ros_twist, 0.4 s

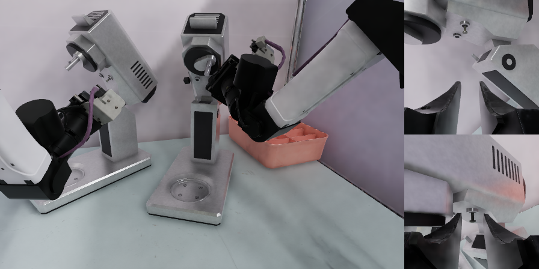R 517 -163 274, 96 -14 24, 1 -84 -55, 26. L 531 153 223, 86 -39 33, -2 -67 -74, 20. Camera -114 55 399, 89 -25 -38, -27 -96 2

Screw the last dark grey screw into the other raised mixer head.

right_twist: {linear: {x: 0.000, y: -0.002, z: 0.001}, angular: {x: 0.00, y: 0.00, z: 0.00}}
right_gripper: {position: 0.027}
left_twist: {linear: {x: 0.000, y: 0.000, z: 0.000}, angular: {x: 0.00, y: 0.00, z: 0.00}}
left_gripper: {position: 0.020}
